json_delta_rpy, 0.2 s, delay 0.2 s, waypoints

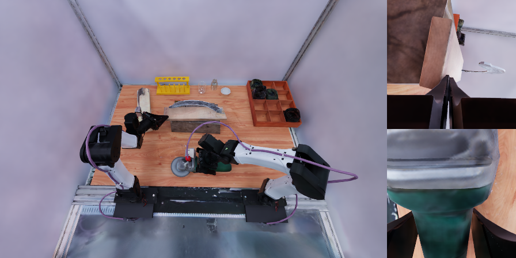R 136 -29 63, 0 50 -87, 100 0 -1, 63. L 391 189 125, 79 -57 -20, 16 -12 98, 0. Camera -116 13 857, 51 2 -86, 2 -100 -2

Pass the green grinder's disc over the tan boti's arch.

{"right": {"position": {"x": -0.4, "y": -2.1, "z": -16.0}, "rotation": {"roll": -0.1, "pitch": 0.4, "yaw": 0.1}, "grip": 0.25}, "left": {"position": {"x": -9.0, "y": 0.7, "z": -27.9}, "rotation": {"roll": 1.1, "pitch": 6.7, "yaw": 0.5}}}
